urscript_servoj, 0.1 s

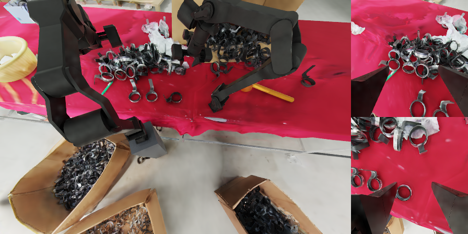R joints 26 68 65 -70 0 41, 212 -123 174, 26 14 -96, -23 -95 -20, 60. L joints 0 71 73 -44 1 1, 354 229 270, 75 -1 -66, -1 -100 0, 86. Camera -187 109 546, 37 -16 -92, -39 -92 0
servoj([0.4582, 1.1816, 1.1258, -1.2157, -0.0061, 0.7174]) # right
rq_move(76) # right
servoj([0.0070, 1.2335, 1.2823, -0.7743, 0.0155, 0.0116]) # left
rq_move(0) # left

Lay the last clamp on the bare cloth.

servoj([0.3139, 1.5776, 1.4164, -1.3519, 0.0058, 0.3770]) # right
rq_move(103) # right
